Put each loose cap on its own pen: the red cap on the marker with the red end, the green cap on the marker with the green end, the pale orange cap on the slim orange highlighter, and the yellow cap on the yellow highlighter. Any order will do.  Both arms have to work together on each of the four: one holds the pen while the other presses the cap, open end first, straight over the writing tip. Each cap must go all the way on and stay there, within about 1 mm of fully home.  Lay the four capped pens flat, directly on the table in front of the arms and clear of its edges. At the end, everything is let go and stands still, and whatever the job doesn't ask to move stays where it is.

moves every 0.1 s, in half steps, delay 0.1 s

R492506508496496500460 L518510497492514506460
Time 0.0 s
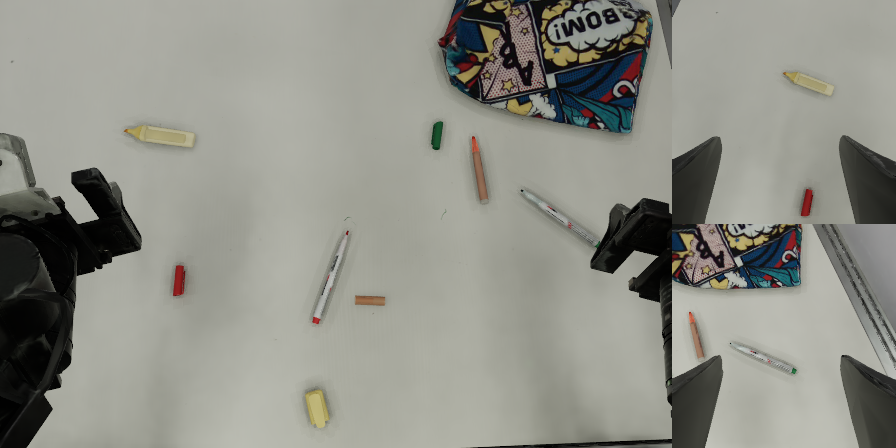C575 R584630289526533590596496473085 L435629295476538590597500526085

R483512515490492501460 L536518494483526511460
R464528534480486503460 L573528492475552519460
R449534549472480503485 L607532490467572522486
R439532563468476504490 L631528489467588524491
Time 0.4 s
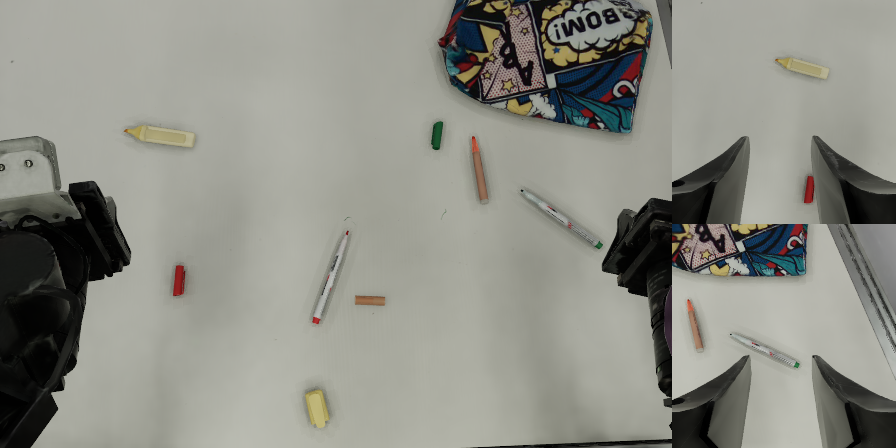C575 R582636291524542588597493477039 L440634294485545588599507514039

R430524570470474506500 L643518487471596523500
R428526570472476509500 L649520484475600521500
R430526568473476511500 L651524478477604519500
R432534567475478511500 L654534474479606515500
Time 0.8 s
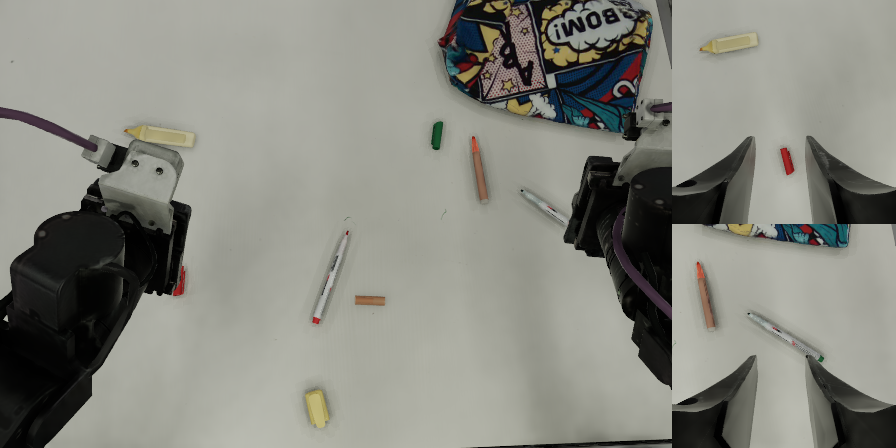C575 R574647301515561578599490489033 L459641292516560578594516469034

R435540563473480511500 L654540470481608511500
R437548559473482511500 L656548466486608505500
R437548559475482511500 L658552462488610501500
R437552555475482511500 L656558458490608493500
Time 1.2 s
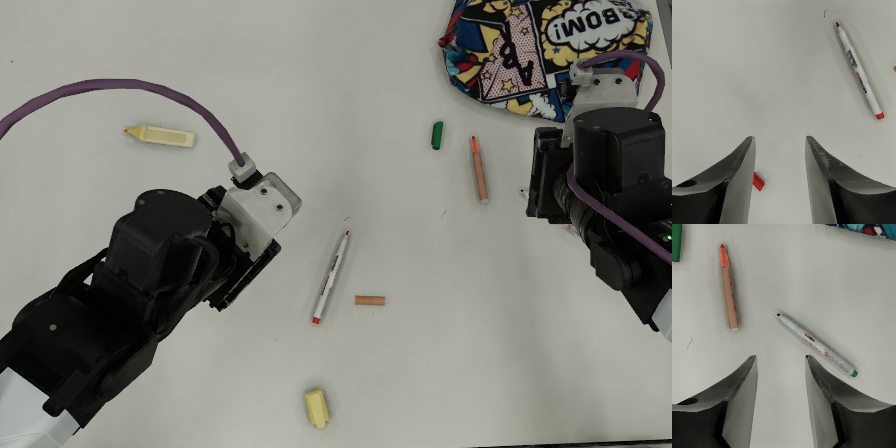C575 R566658309506575566600492500033 L479653287543573553566514426034

R439556553475484511500 L658556462493608486500
R441556551475484511500 L650558464493600480500
R443556549478486509500 L646558466493594476500
R456538540484490507500 L618542474495572476500
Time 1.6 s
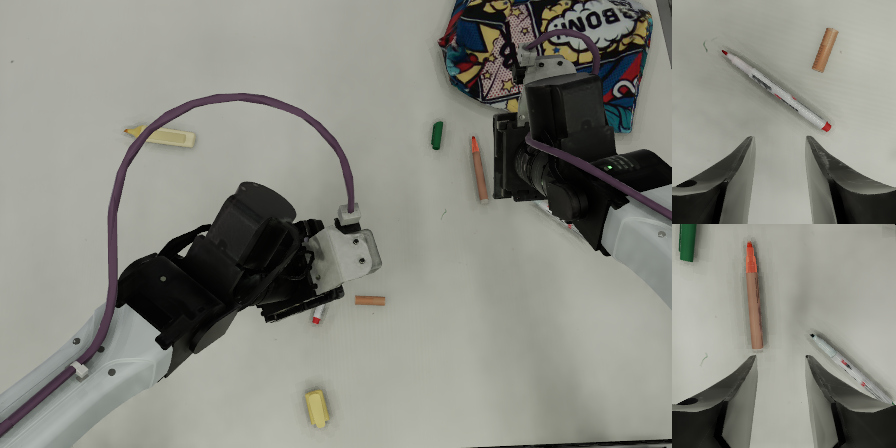C575 R559671316499585552600497507033 L498669279559579517525502403034

R464520532492492506500 L591524481497552478500
R475496521498494504500 L562494493503532480500
R481482519504496504500 L546474502507520482500
R485478517504496502500 L538466508507514484500
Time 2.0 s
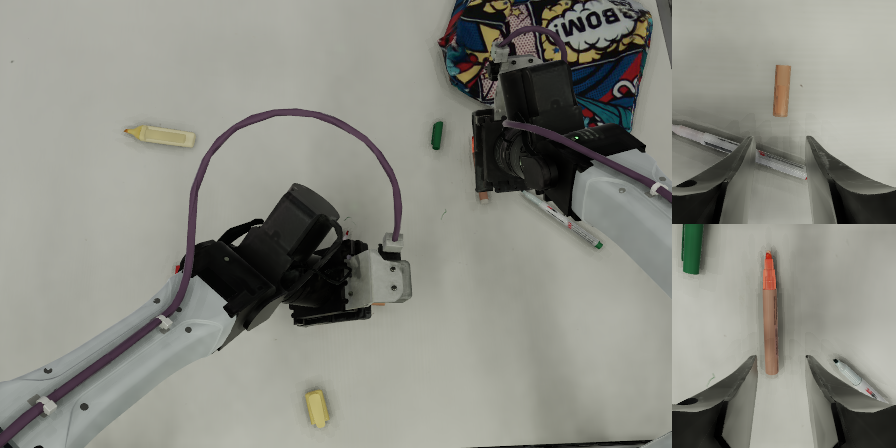C575 R556678319496589545600499509033 L507678276564577499503496400034

R485478515 L532470508505510486500
R487478515 L530472506505510486500
R487480513 L528476503503508488500
R489484511 L524480503503508490500
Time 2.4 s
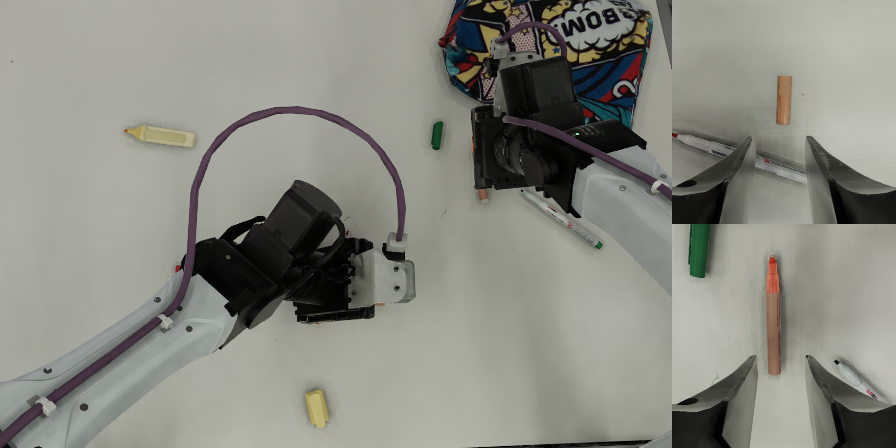C575 R555677320496589546600500510033 L509676276566575499500498400034

R494492506 L518486501502506494500
L508496500
hold
L496506498
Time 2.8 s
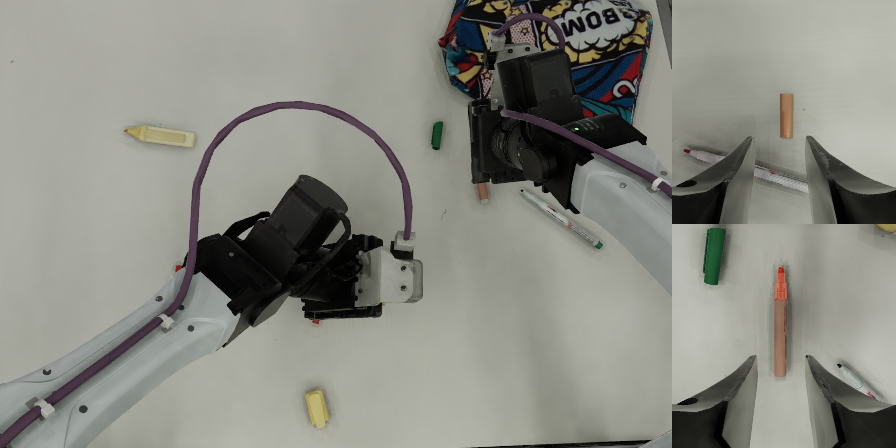C575 R554675321495588547599500511033 L512674277569572498497499400034

L496504500
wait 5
R498506508504502502500 L504506502502498498500
R495512514506504502500 L512512505
R495532516506504502500 L520530501
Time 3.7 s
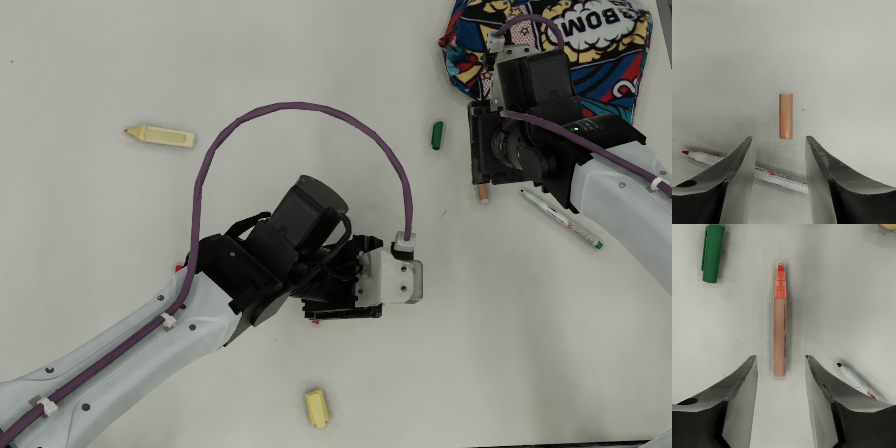C575 R554676321495588547599500511033 L512674277569572498497500400034

R495548518506506502500 L526548493500500500500
R495556512504506502500 L521558489
R500558500500506500500 L511558487498498504500
R500550492 L499548490496496504500
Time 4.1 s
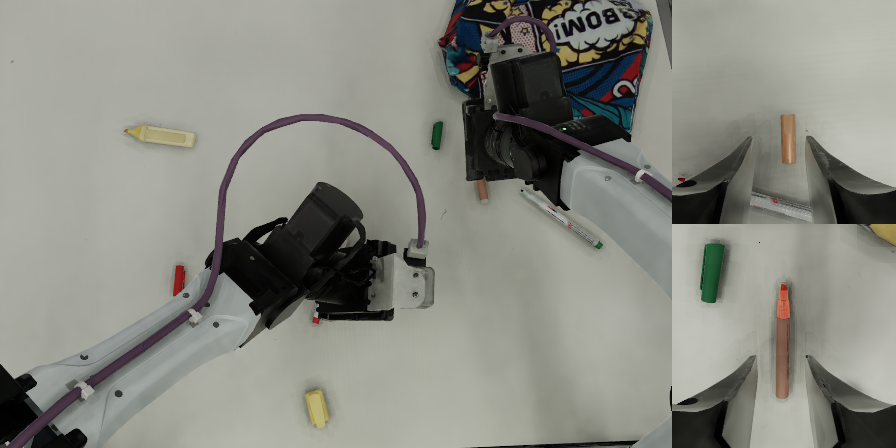C575 R553681324494588548599500511033 L516679276570571496494501400034

R502540492 L494538496498494504500
R504530492 L492530496498494504500
R505526490 L488528493496494504500
R507524488 L488524493496494506500
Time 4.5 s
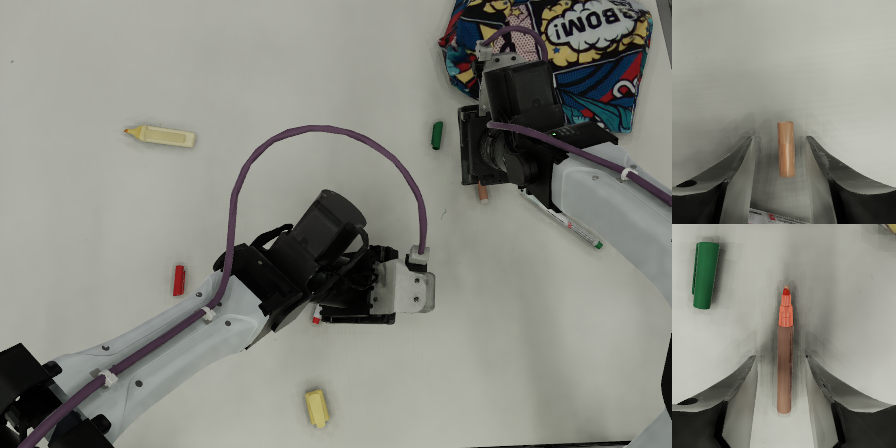C575 R553684324494588548599500511033 L517682276570571496493501400034

R507522488 L488522493496494506500
R507520488 L488520491496494506500
R507518488 L488520493496494506500
R507518488 L488520493496494506500
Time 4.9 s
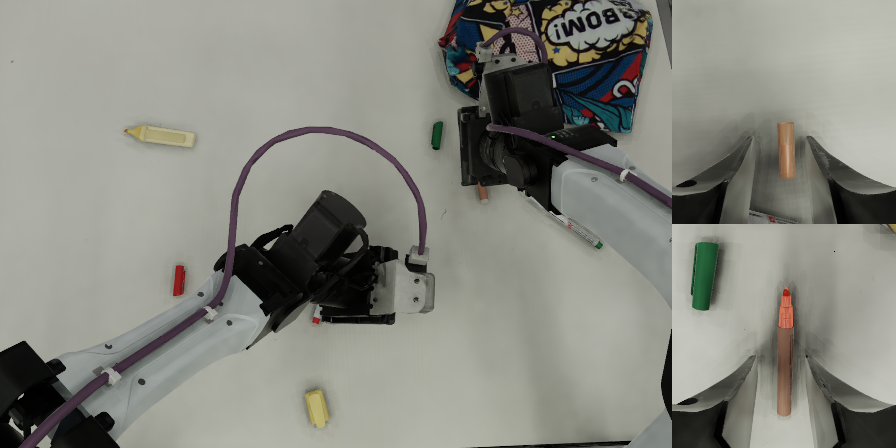C575 R553685324494587548599501511033 L517683276570571496494501400034

R507518488498506500500 L488518493496496504500
R507516490 L492512496
R504510494 L492510496
R504510494 L492510496
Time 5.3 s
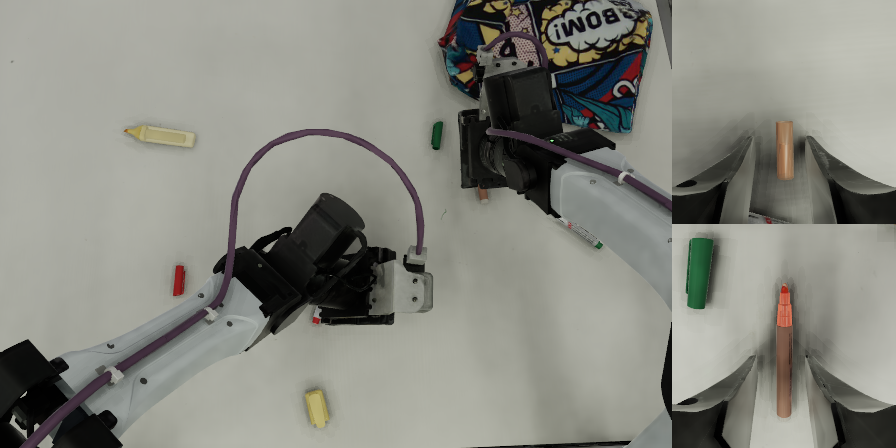C575 R553686323495587548600501510033 L517684276570571497495500400034

R504510492 L490510493
R505510490 L490510493
R505510490 L490510493
R505510488 L490510493
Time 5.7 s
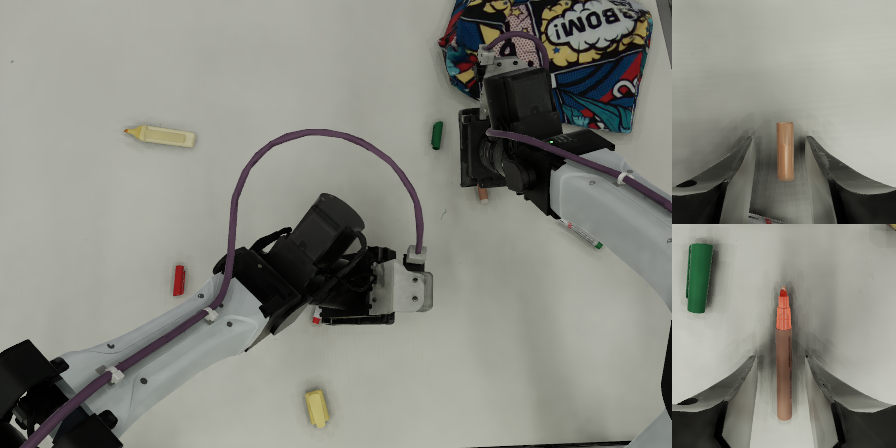C575 R553686324495587549600501509033 L517684276571571497496500400034

R505510488 L490510493
R505510488 L490510493
R505510488494500498500 L490510493
R505510488494500498500 L490510493
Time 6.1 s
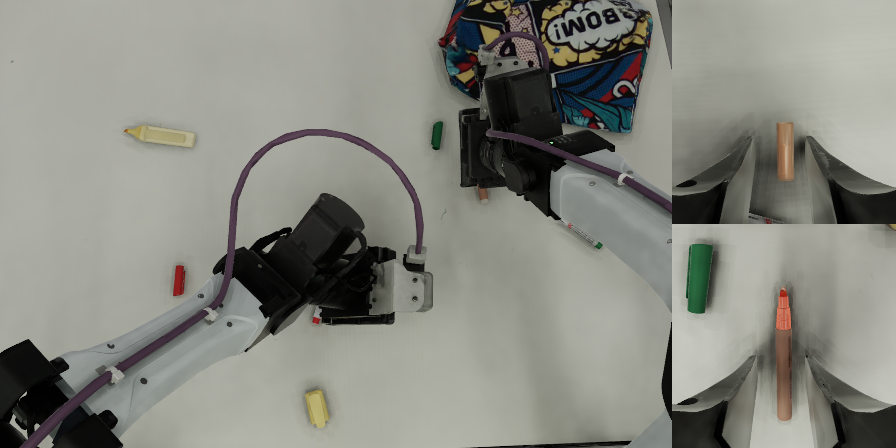C575 R553686324495587550600501509033 L517684276571571497496500400034

R505510488494500498467 L490510493498500506466
R505510488494500498467 L490510493498500506466
R501510488494498500479 L490508497500500506477
R499510488494498500491 L490508499500500506489
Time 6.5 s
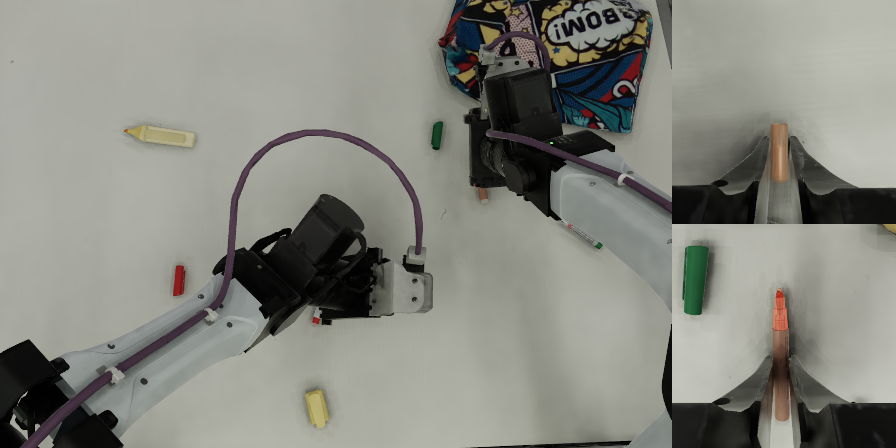C575 R554686324496586550600500508010 L517684275571570496495499400011

R501510488494498500491 L490508497500500506489
R501510488494498500491 L490508497500500506489
R501502482490498499491 L486500493498500508490
R505496474488498497491 L481494489493500512490
R506470470484490495491 L484466499503498512490
R506446464482480491491 L487440511513496513490
R502434456477456487491 L497428526535494514490
R500422456477434485491 L512418539556494511490
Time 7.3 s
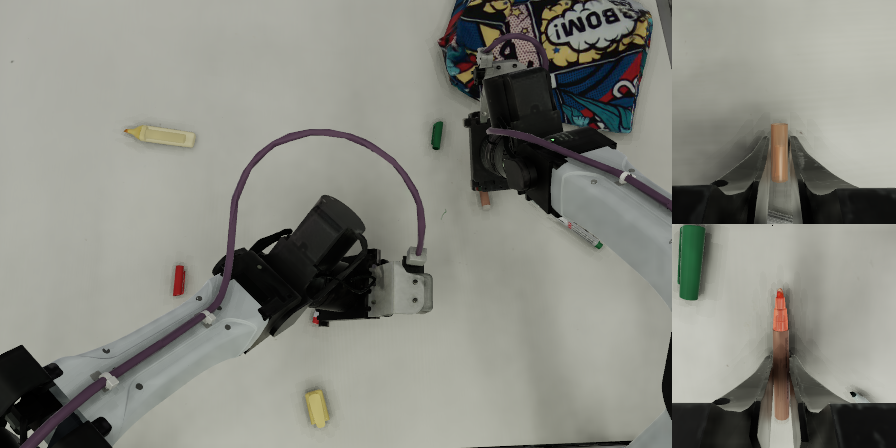C575 R554686320496590544599498512010 L515684275566575498498500400011

R494414464483414487491 L529410550574496508490
R491406474489404489491 L539406552584496502490
R487404481496396496491 L539408556588492501490
R487404483498392502491 L537410558590488497490
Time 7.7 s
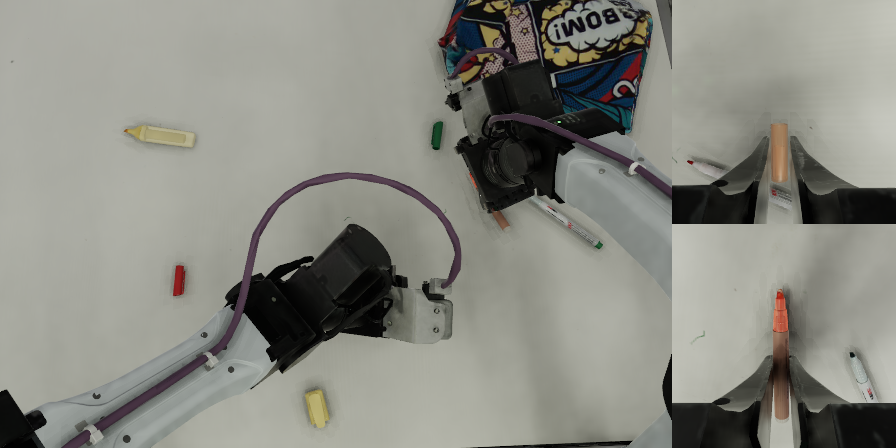C575 R555683310491597522589498546010 L516680276558580518496525403011

R483408483502390508491 L537404560591484493490
R481408485505390514491 L539396558593480489490
R479412485509390522491 L539388554593476485490
R477414485511388529491 L541382550593472481490
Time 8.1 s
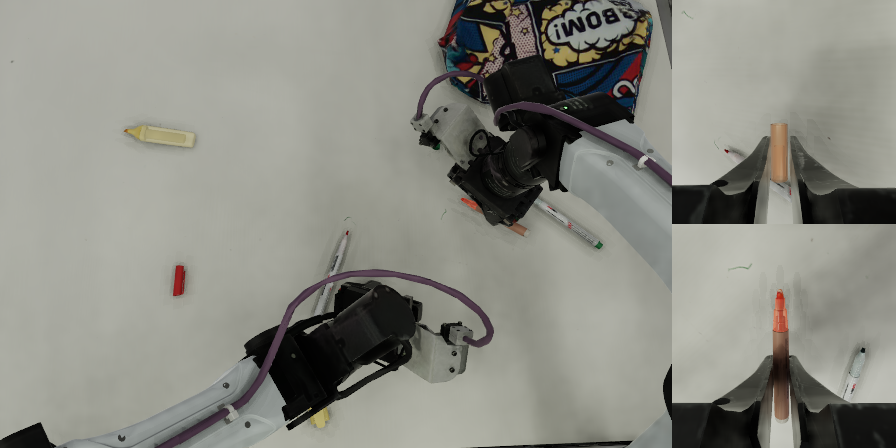C575 R554679303482598504557507582010 L518679277551573546495556417011

R473418485514390535491 L534388544589468479490
R471420484518390541491 L526402537585462478490
R471424484522394547491 L521430527571464482490
R471428482523398551491 L521448517561466483490
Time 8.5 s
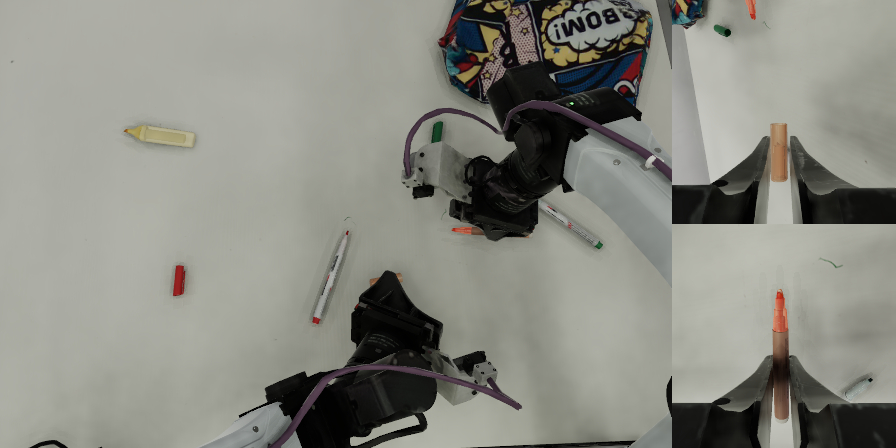C575 R552676296471595487509517598010 L522673279546549574502583444011

R471434486523414549491 L533448520543474482490
R471440486524428547491 L545448524531482482490
R471446488520452537491 L549438529521488479490
R468450490517470527491 L554428531517492475490
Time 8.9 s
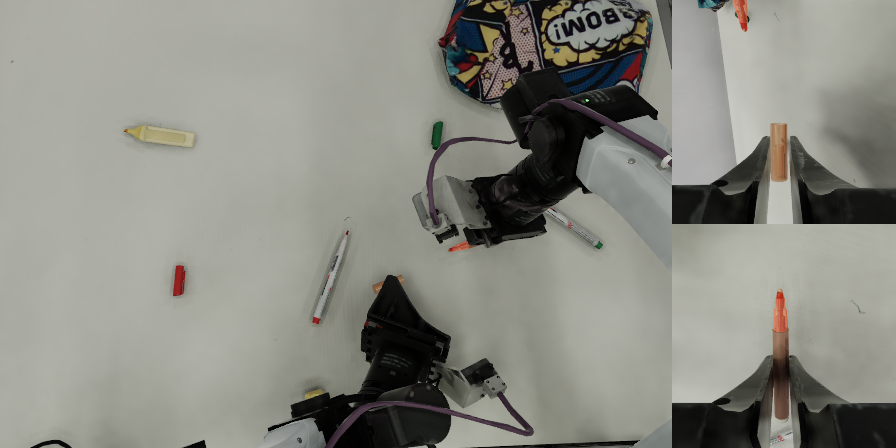C575 R550674293460589476469512594010 L523676279538537585502591459011

R472452495515484519491 L545430524513494477490
R474454501515490515491 L535440518511496479490
R478456503513494513491 L529448516509498482490
R480456505513494513491 L527450513509498482490
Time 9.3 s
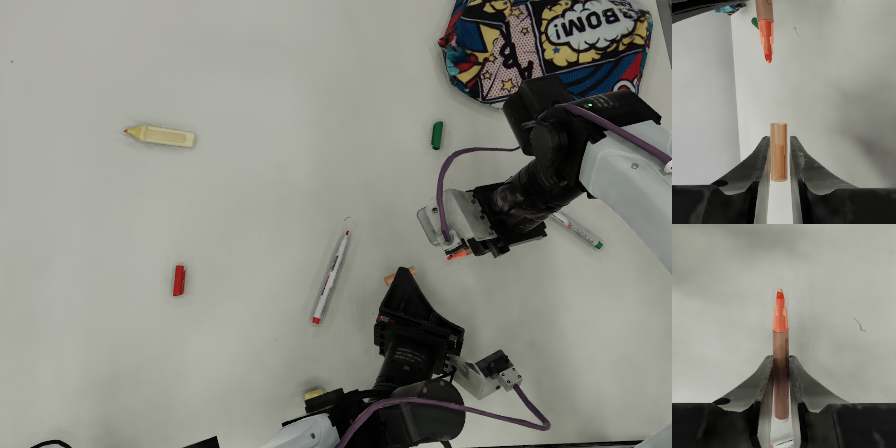C575 R548673291458587474461509592010 L526673281537534587506592462011

R482456509513496513491 L527450513509498482490
R483456509513496513491 L527450513509498482490
R483456509513498511491 L525454511507498484490
R485456509513498511491 L516468509505498488490
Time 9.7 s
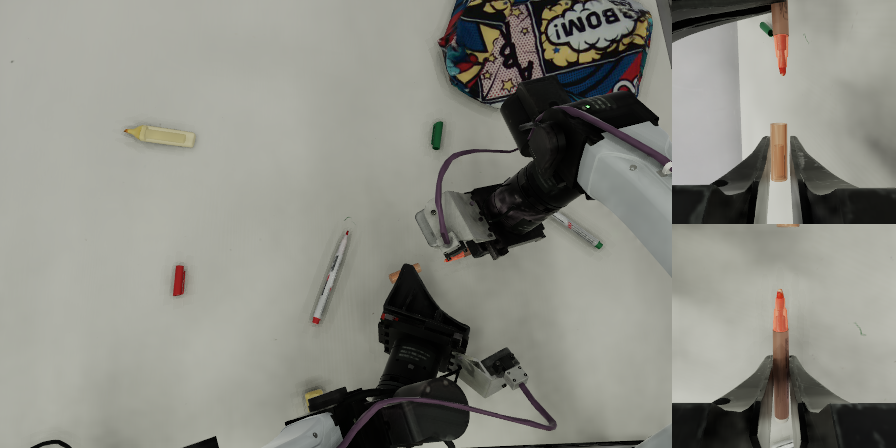C575 R548673290457586473460509591010 L528670282538531587510593463011

R485460509513498511491 L506484504502500494490
R490470507510498507491 L500494502
R494486506
R496498506
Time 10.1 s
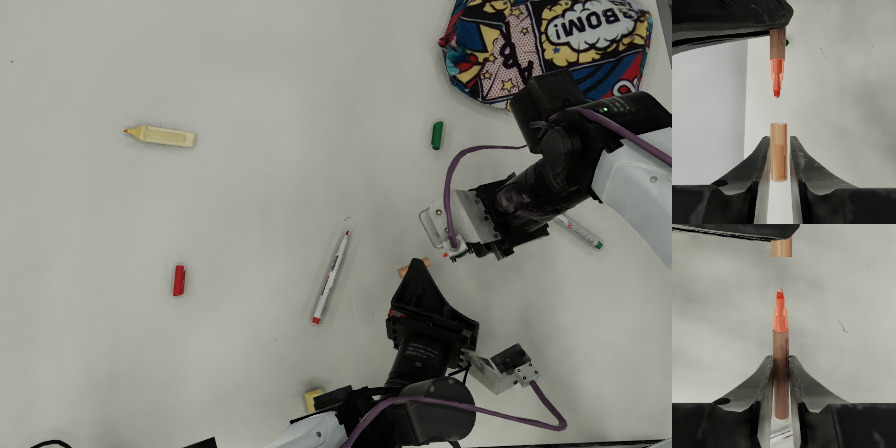C575 R546668291454586478460502591010 L530667283539527588513593465011

R498500506
R500500508
R500500508
R500502506
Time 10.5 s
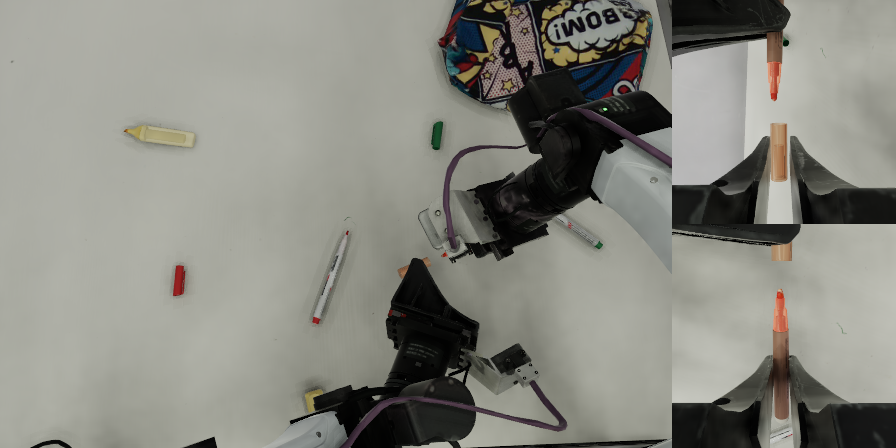C575 R546667291454586478459501591010 L530667283539527588513593465011

R502504502
R502506500
R502508500
R502508500
R502506500
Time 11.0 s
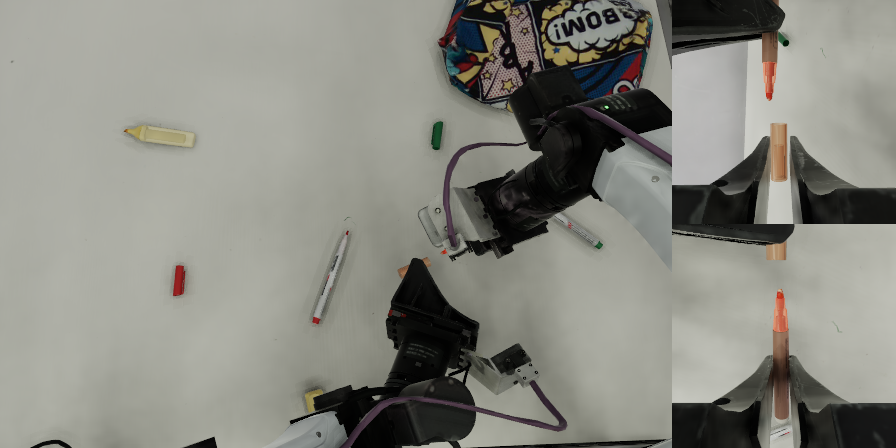C575 R546667292454586479459500591010 L530667283539527588513593465011

R502504500
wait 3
R498502498
R494500496502502496491
R490502493502502492491
R487502489505504488491
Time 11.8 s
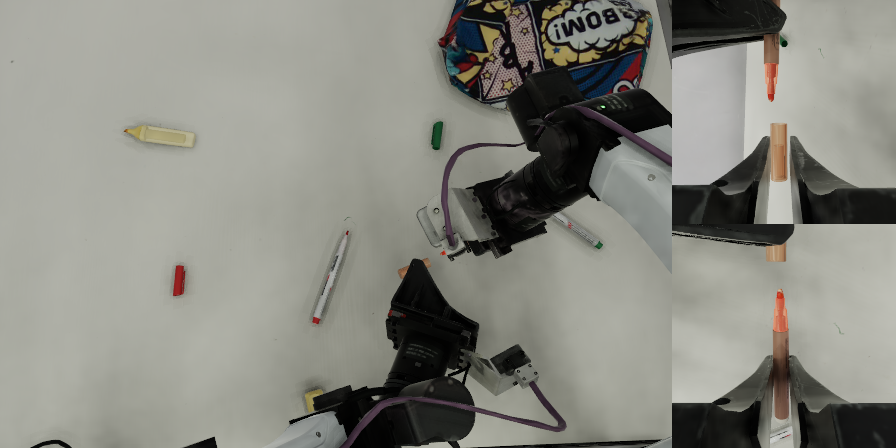C575 R545667291454586478459502591010 L530668283539528588513593465011

R491502489505504488491
R496500492507506488491
R502498494506506492491
R506498496506506494491
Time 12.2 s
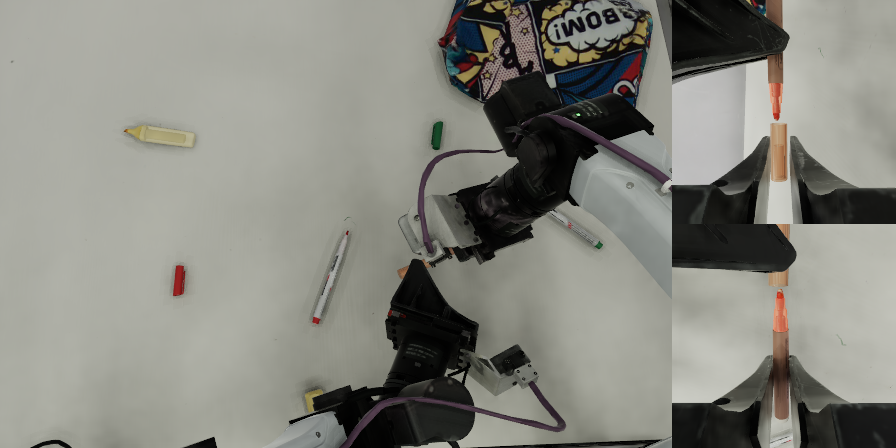C575 R542668290458588477459504591010 L530668283539528588513593465011

R508496496506504496491
R508496496506504496491
R508496496506502496491
R506496496506502496491
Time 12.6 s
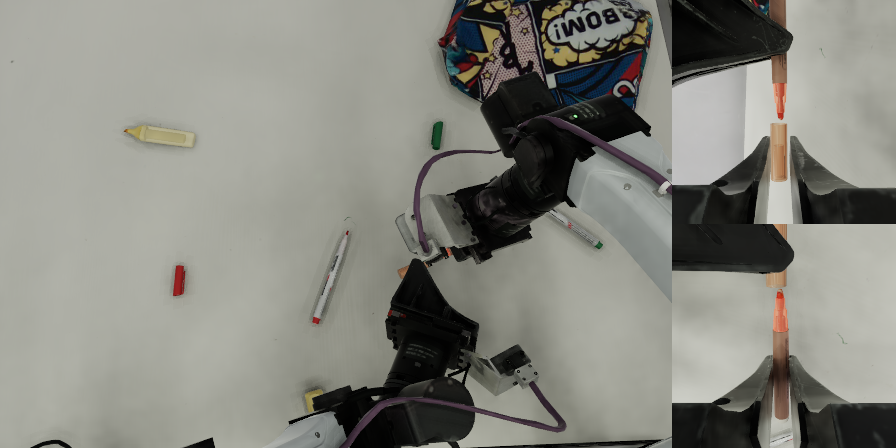C575 R543668290459588478460504592010 L530667283539528588513593465011

R506494496506502498491
R502496498
hold
hold
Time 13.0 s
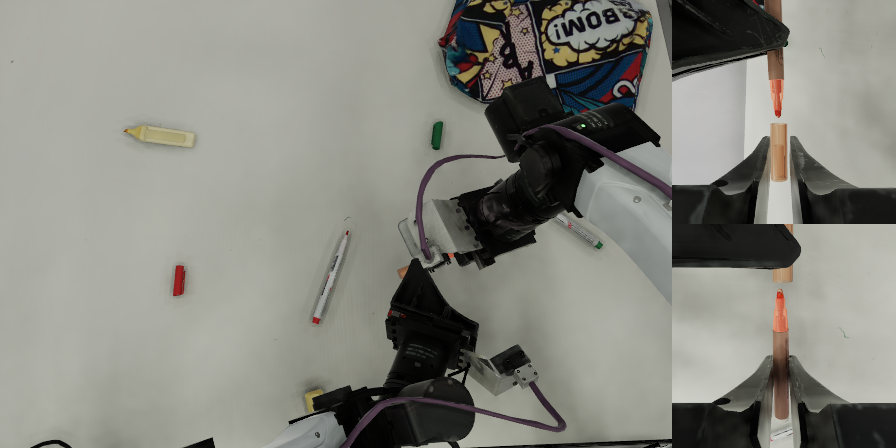C575 R543667289459589481461502592010 L530667283539528588513593465011

R500504502
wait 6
R496504498
R492504496498496500491
R486504493498494500491
R480504491498492500491
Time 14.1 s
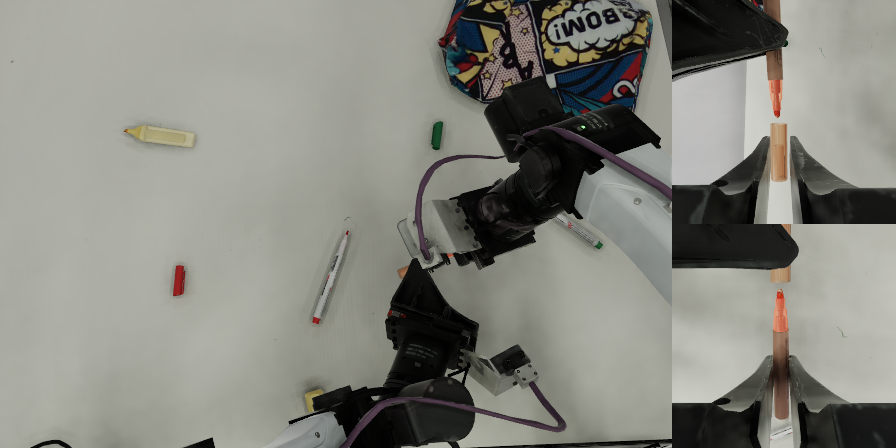C575 R543667289459589482461501592010 L530667283539528588513593465011

R479504489
R478504491498498500491
R486504493498502502491 L500500500
R494504496496506502491 L502498498
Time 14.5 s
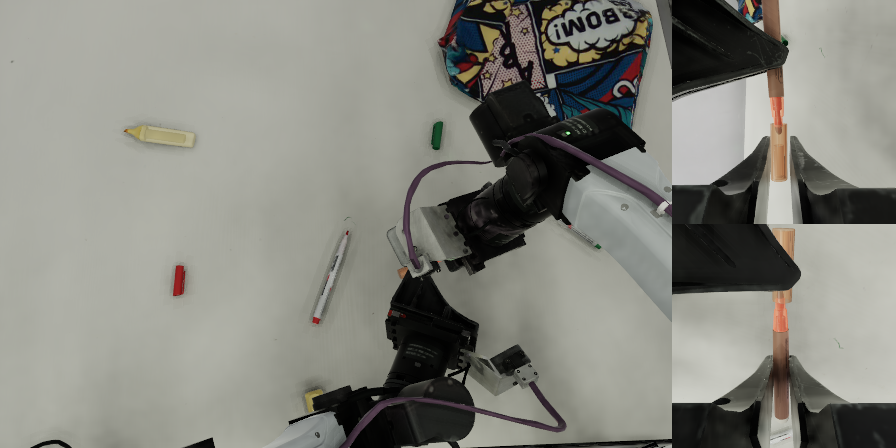C575 R540667288460590481458501591010 L530667283539528588513593465011

R490502493496506504491
R482500491496508504491 L504498500
R475498487496506508491 L508496500500502496490
R467496484495502510491 L514492499500504492490
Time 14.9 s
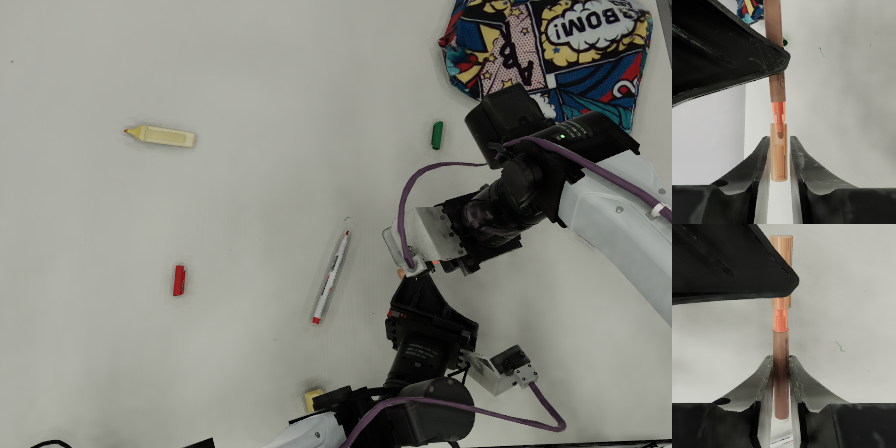C575 R539668288460590481460501592010 L530668283539528588512593465011

R463492482493500514491 L524486497501508488490
R461488480493498518491 L532478496501510484490
R457486480493498520491 L534476496501510484490
R453486478493496520491 L538474496501512482490
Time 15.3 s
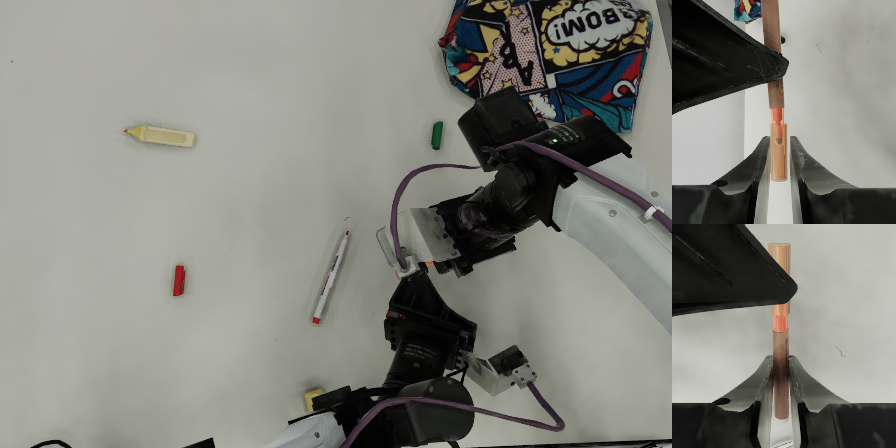C575 R538668287460590481461502592010 L530668282539529588511593464011

R451486477493496520491 L538474496501512482490
R451486477493496520491 L538474496501512482490
R453486480495496520491 L536474496501510482490
R455488480495496518491 L534476496501510484490
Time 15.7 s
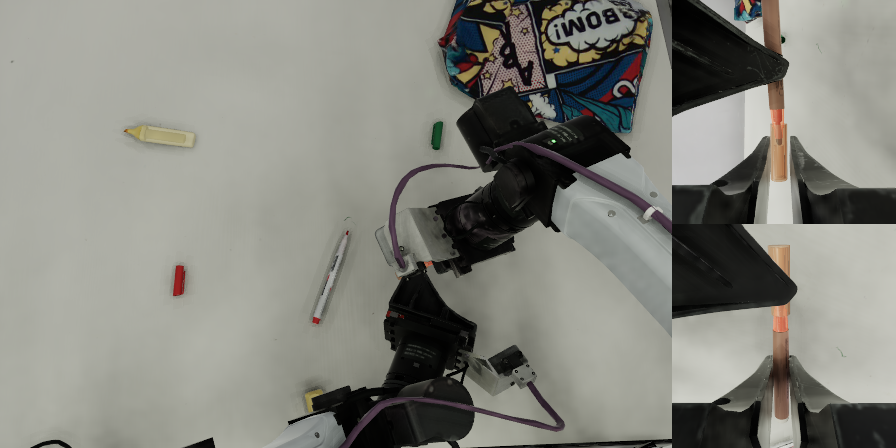C575 R538668287460590481462502592010 L529668282538529588511593464011

R463490484497496514491 L526480499501506486490
R473492489497498512491 L518484501503504490490
R475492489497498512491 L518484501503504490490
R475490489497498512491 L518484501502504492490
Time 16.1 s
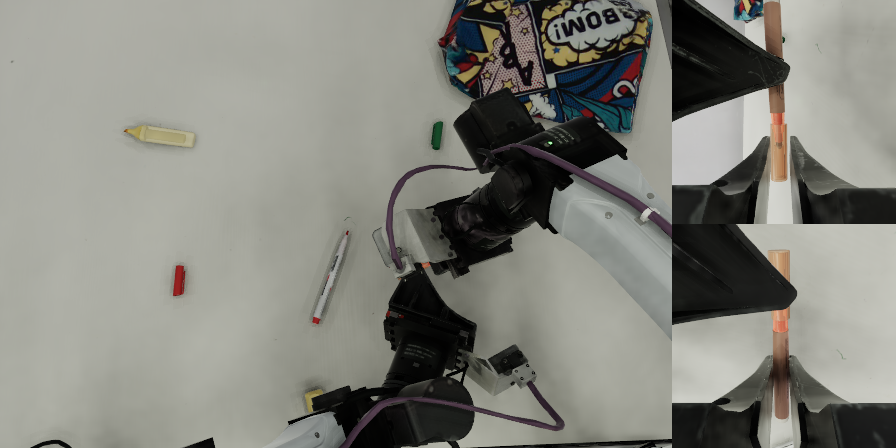C575 R537668287460590481462502592010 L529668282538529588512593464011

R477490489497498512491 L518484501502504492490
R477490489497498512491 L518484501502504492490
R477490489497498512491 L518484501502504492490
R476490491497498512491 L518484501502504492490
R478490491497498510491 L518484501502504492490
R478492491497498510491 L516484501502504492490
R480492491497498510491 L516486501502504492490
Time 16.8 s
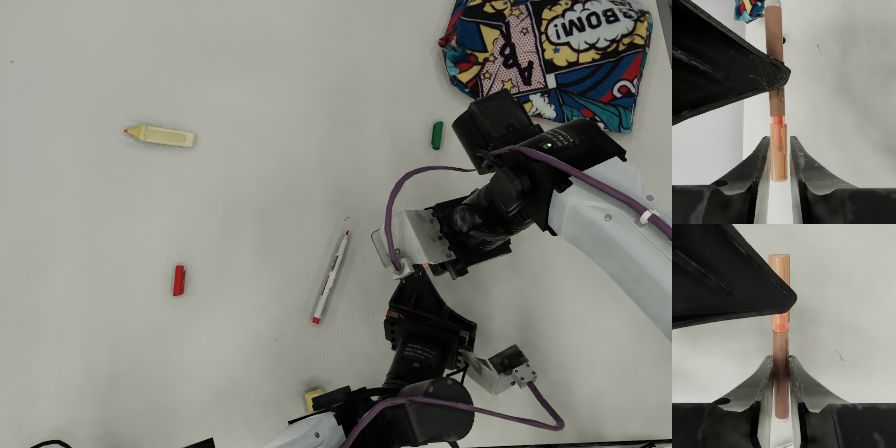C575 R537668287460590482462502592010 L530668283539528588513593464011

R480494491497498510491 L516488501500504492490
R480494491495498510491 L516488499500504494490
R482494493495498510491 L514488499500504494490
R482494493495498510491 L514488499500504494490
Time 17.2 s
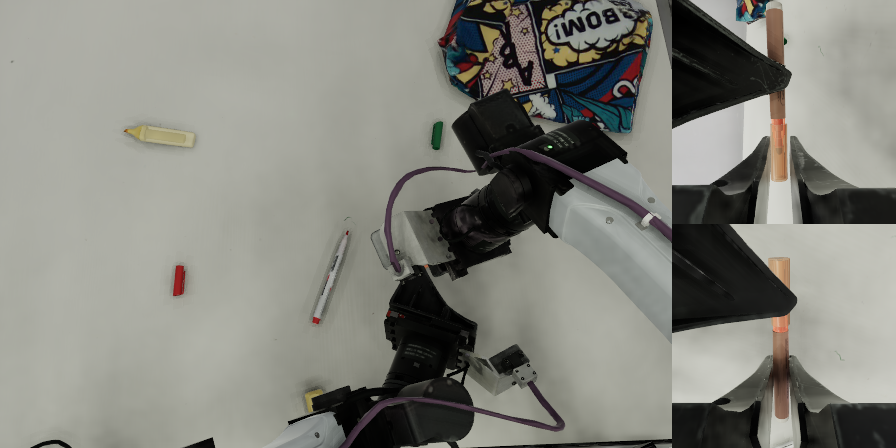C575 R536668286459589482461501592010 L530668283539528588514593465011

R486496495498498508491 L512490501
R486496495498498508491 L512490501
R486496495496498508491 L512490499
R488496495496498508491 L512490499
R488496495498498508491 L512490501
R488496495498498508491 L512492501
R488496495498498508491 L512490501
R488496495498498508491 L512492499
R488496495498498508491 L512492501
R488496495496498508491 L512492501
R494498498498500504491 L504496500502500498490
R502500502500500500491 L496498502502498502490
L498498502502498502523
L498498502500498500523
L498498502500498500521
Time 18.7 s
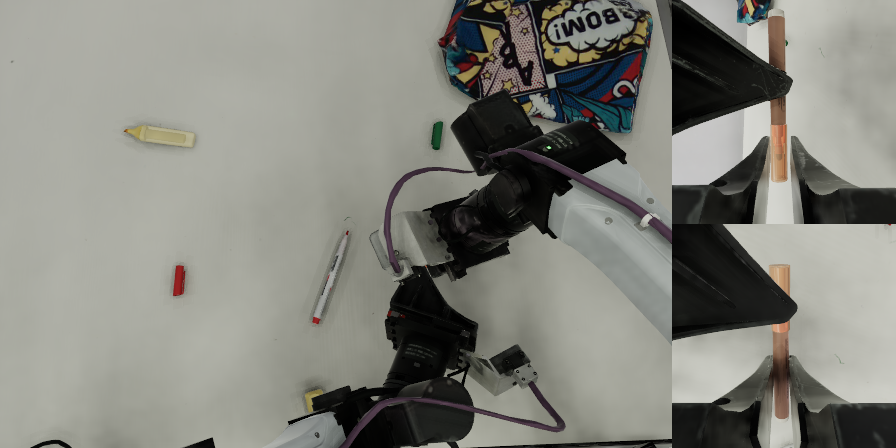C575 R534667286457588480461501592010 L532667283541527587515592464021

R521506511502504492491 L478512503500492508500
R523506513503504490491 L476514503501492510500
R523506513503504490491 L476514503501492510500
R521506511503504490491 L476514503501492510500
R520506509502502492491 L474512499499490510500
R518506509502502492491 L472514495499490510500
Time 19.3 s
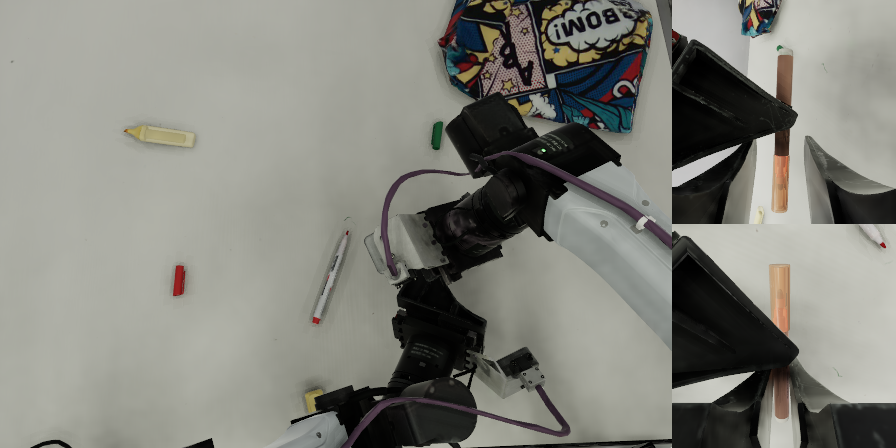C575 R533667285455587479460501592010 L533666283543526587516592465032

R515518515506502492491 L469508472497488510500
R509528520508502494491 L464502452495488510500
R505554518508500496491 L433502440486482501500
R503576514504500496491 L397506439476476495500
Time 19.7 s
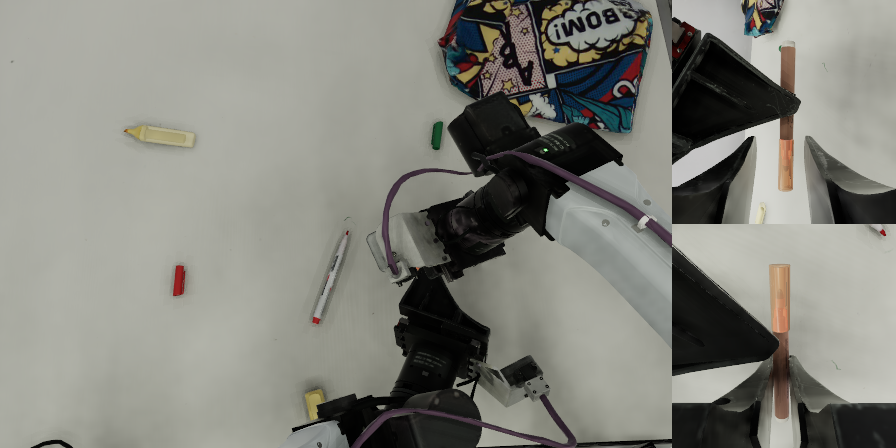C575 R534668286457588482461500592010 L533663279543525587517592465032

R506590506500500494491 L340518458465464488500
R504590504 L305526472459454484500
R502570506502500496491 L285534479453448480500
R500554508 L279544482449444475500
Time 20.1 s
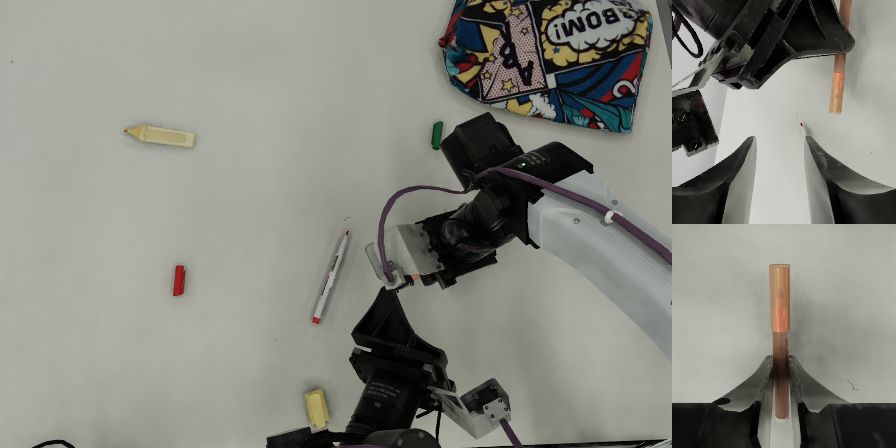C575 R536680285459589480461503592010 L518657271540532586532583455032

R498536508 L278556486443438471500
R500530502502500500491 L283570483440438469500
R500522500 L298582487436436463500
R500518500 L310594490434434458500
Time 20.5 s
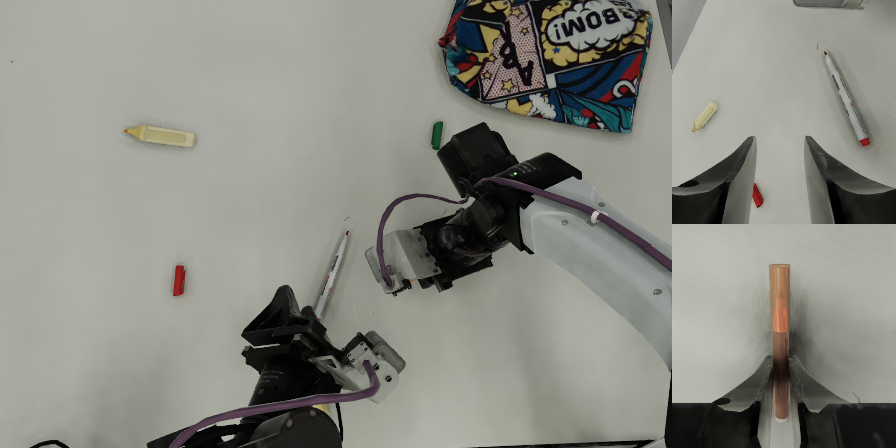C575 R536684286459589482461501592010 L490653272527541587564559452032

R500516498498500498524 L332606499434432455500
R500514498498500498524 L350614502434430451500
R502514496498500498521 L370620505438430451500
R502512498 L386622506440430451500
